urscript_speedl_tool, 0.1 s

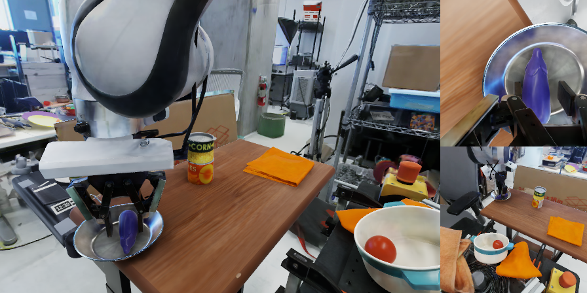R -144 278 327, 1 100 0, -96 0 -27, 44. Camera 303, 2 36 93, 100 -5 0

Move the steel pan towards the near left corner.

speedl(in_tool([-0.003, -0.004, 0.003, 0.00, 0.00, 0.00]), a=5)
rq_move(127)
